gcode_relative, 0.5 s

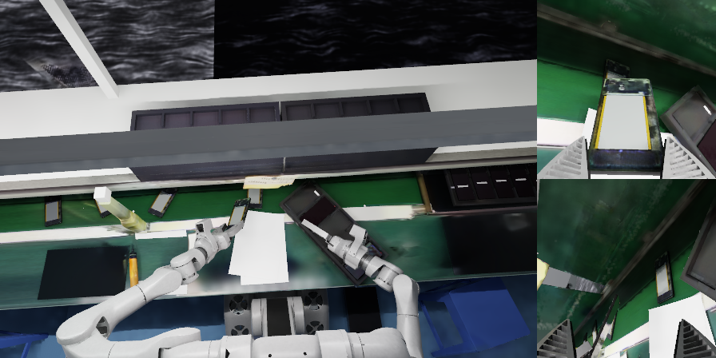R 421 -142 234, 64 69 -34, -2 -43 -90, 99. L 456 164 186, 60 -40 -69, -5 -88 46, 73. Camera 52 24 1540, 40 -1 -91, -5 -100 -1

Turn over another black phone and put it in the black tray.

T1 G91 G1 X-6.7 Y41.1 Z-26.1 A14.3 B9.9 C-8.2 S99.5
T2 G91 G1 X-31.2 Y-81.6 Z7.6 A-29.5 B18.9 C4.3 S60.4
